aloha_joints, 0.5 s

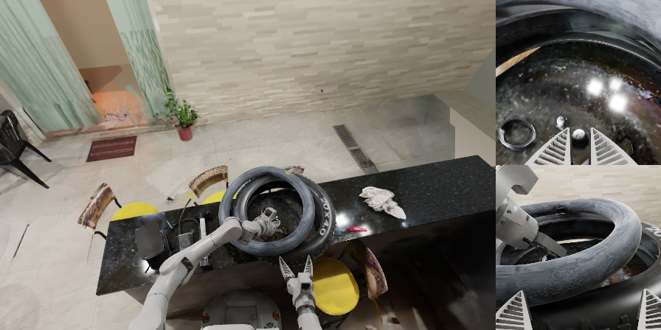R joints -143 5 9 -166 5 -23 7, 359 -264 156, 94 -1 -35, -1 -100 0, 119. L joints 20 10 58 -93 -81 59 44, 583 -208 98, 53 -47 -71, -66 -75 0, 17. Camera -57 -53 1269, 67 -1 -75, -2 -100 -1
[0.352, 0.171, 1.011, -1.631, -1.406, 1.032, 0.770, 0.15, -2.496, 0.090, 0.157, -2.891, 0.088, -0.410, 0.115, 0.99]

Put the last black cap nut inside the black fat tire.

[0.324, 0.063, 1.118, -1.402, -1.255, 0.893, 0.621, 0.00, -2.496, 0.090, 0.157, -2.891, 0.088, -0.410, 0.115, 0.99]
